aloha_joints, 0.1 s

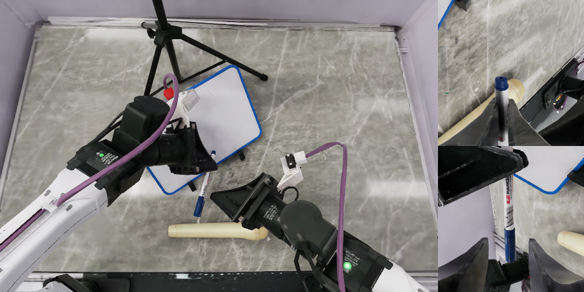R joints 51 64 34 4 3 80, 208 -7 178, 62 66 -42, -12 -45 -88, 34. L joints -31 91 64 -21 29 -38, 282 17 158, 24 -73 -64, -19 -68 71, 9. Camera 141 8 738, 29 -1 -96, 0 -100 1
[-0.549, 1.580, 1.122, -0.368, 0.508, -0.672, 0.10, 0.894, 1.118, 0.590, 0.071, 0.060, 1.398, 0.40]

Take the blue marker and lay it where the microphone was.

[-0.460, 1.484, 1.055, -0.494, 0.542, -0.528, 0.00, 0.873, 1.033, 0.579, -0.073, 0.055, 1.319, 0.40]
